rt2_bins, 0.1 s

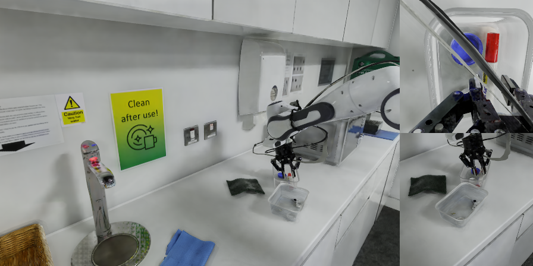R 612 -219 33, -22 -15 -96, -78 -57 26, 31. Camera 143 647 523, 76 -58 -30, -61 -79 -1

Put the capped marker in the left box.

0 128 128 128 128 128 128 166
